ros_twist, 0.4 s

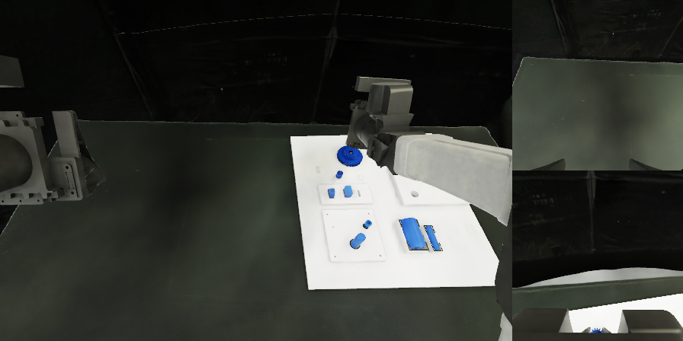R 561 -248 55, 83 -12 -55, -14 -99 1, 12. L 330 253 234, 75 0 -67, 1 -100 1, 73. Camera 136 -12 539, 56 1 -83, 0 -100 -2

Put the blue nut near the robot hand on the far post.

right_twist: {linear: {x: 0.006, y: 0.000, z: 0.000}, angular: {x: 0.00, y: 0.00, z: 0.00}}
right_gripper: {position: 0.000}
left_twist: {linear: {x: 0.000, y: 0.000, z: 0.000}, angular: {x: 0.00, y: 0.00, z: 0.00}}
left_gripper: {position: 0.073}
